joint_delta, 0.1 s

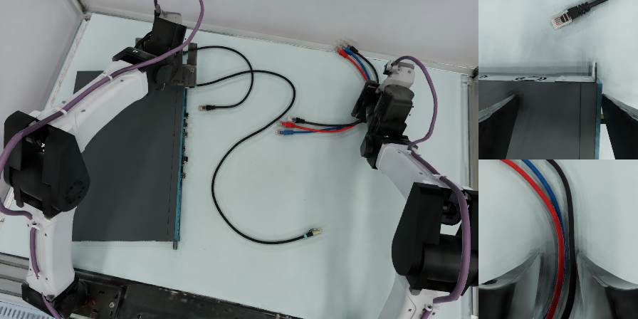R joints 3 135 85 20 6 4, 605 -295 19, 87 -8 -49, -9 -100 0, 42. L joints -13 136 111 -29 -23 -14, 565 237 54, 61 25 -75, 21 -97 -16, 88. Camera 155 -39 752, 29 7 -95, 20 -98 -1

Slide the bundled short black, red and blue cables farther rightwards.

R500500501493499501495 L510514487480498499500
